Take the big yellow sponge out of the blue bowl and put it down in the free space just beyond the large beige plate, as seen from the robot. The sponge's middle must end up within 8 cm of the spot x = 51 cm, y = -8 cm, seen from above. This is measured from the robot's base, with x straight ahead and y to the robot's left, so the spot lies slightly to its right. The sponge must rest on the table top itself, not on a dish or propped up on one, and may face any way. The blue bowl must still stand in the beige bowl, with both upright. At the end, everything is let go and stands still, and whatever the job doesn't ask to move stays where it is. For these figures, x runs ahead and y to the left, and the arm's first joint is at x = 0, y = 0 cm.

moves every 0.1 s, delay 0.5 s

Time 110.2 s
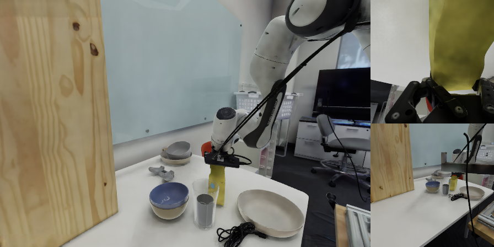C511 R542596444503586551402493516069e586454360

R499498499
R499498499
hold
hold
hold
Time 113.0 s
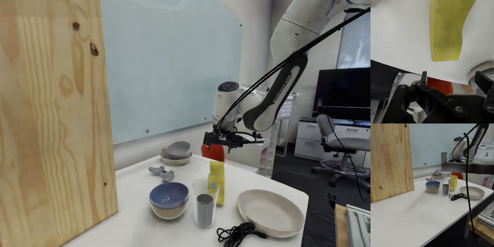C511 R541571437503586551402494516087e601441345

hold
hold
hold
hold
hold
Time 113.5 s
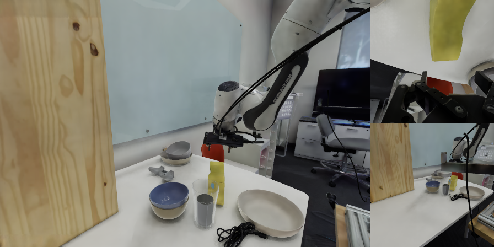C511 R541571437503586551402494516087e602440345

hold
hold
hold
hold
hold
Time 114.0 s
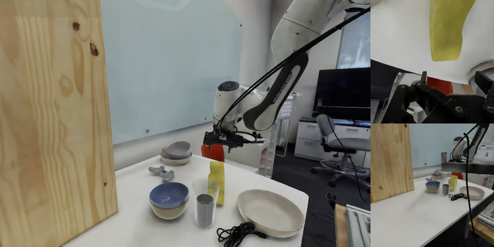C511 R541571437503586551402494516087e602440345

done
